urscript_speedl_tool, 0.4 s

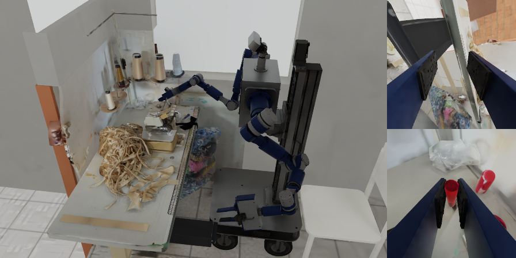R -220 1141 2021, -72 61 33, 52 16 84, 13. L 125 1189 1049, -92 35 20, -26 -90 35, 39. Camera 1232, 0 56 83, 100 0 0

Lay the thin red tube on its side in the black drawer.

speedl(in_tool([-0.003, 0.001, -0.015, 0.00, 0.00, 0.00]), a=5) # right
rq_move(255) # right
speedl(in_tool([-0.001, 0.009, 0.001, 0.03, -0.01, 0.03]), a=5) # left
rq_move(139) # left
